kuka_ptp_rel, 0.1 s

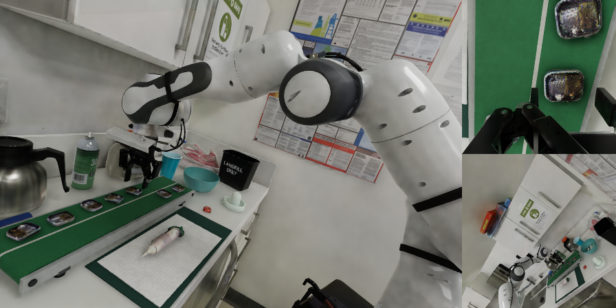R joints 32 49 -19 -75 16 122 65, 702 243 85, -1 0 -100, 82 57 -1, 63. Camera 35 532 432, 69 -69 -23, -63 -72 29

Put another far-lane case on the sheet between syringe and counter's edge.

GRIP(62.4)
